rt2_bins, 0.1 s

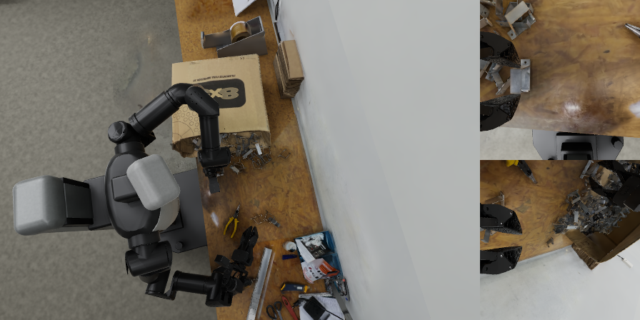R 380 -235 176, 57 76 -31, 68 -22 70, 18. L 263 92 50, -1 0 -100, -100 7 1, 42. Camera 335 -191 1377, 6 24 -97, 97 -26 0

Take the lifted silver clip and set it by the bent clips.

0 128 145 127 119 114 146 206 128 127 134 127 128 128 255
